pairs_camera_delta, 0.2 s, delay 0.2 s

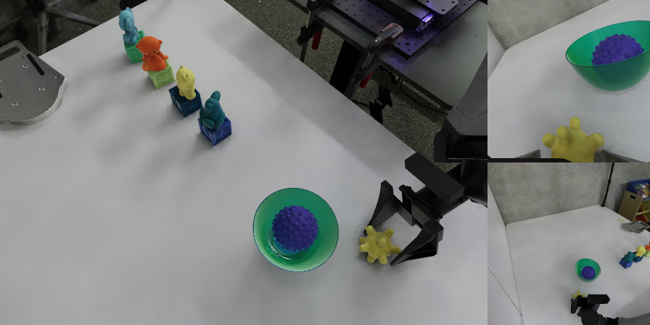R 262 157 591, -83 55 3, -38 -60 70, 71. Camera 627, -1 -45 -89

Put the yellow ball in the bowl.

position x=+1 y=+1 z=+0 rotation rx=-0.3 ry=+0.0 rz=-0.3 grip=-3
